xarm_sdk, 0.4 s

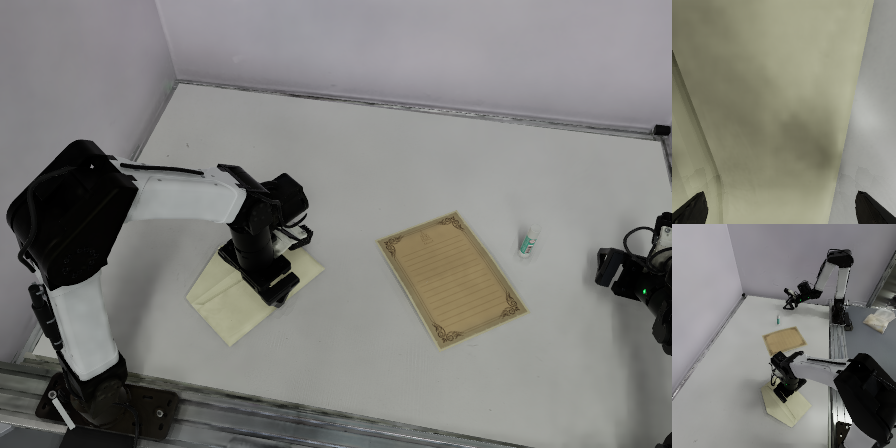R 381 -406 50, 85 5 -52, 3 99 15, 92. L 243 219 32, 1 0 -100, -60 -80 -1, 91. Camera -215 9 863, 59 10 -80, 16 -99 0
right.set_servo_cartesian([381.1, -406.3, 50.2, 163.9, 56.9, 164.5])
right.set_gripper_position(850)
left.set_servo_cartesian([243.1, 219.2, 31.6, -179.6, -0.4, -36.8])
left.set_gripper_position(840)

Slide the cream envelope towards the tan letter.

right.set_servo_cartesian([381.2, -406.2, 50.4, 163.8, 57.0, 164.4])
left.set_servo_cartesian([243.1, 221.3, 18.8, -179.7, 0.3, -36.5])
left.set_gripper_position(850)
